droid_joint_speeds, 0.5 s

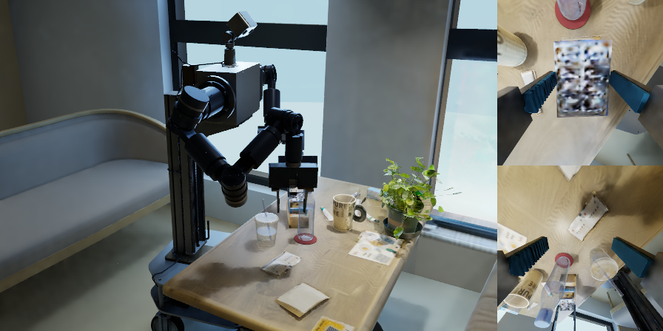R joints 150 -65 40 104 67 -120 -45, 434 -369 210, -1 0 -100, -94 -33 1, 83. L joints -101 -119 159 -90 0 103 0, 377 -33 120, 10 -30 -95, -95 -32 0, 67. Torso joints 557. Base. Camera 773 -1794 899, -31 89 -34, 94 33 0

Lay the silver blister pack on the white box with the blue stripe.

[0.00, 0.00, 0.00, 0.00, 0.00, 0.00, 0.00, 0.10, 0.00, 0.01, -0.02, -0.04, 0.00, 0.02, 0.01, 0.12, 0.000, 0.000, 0.000, 0.000]
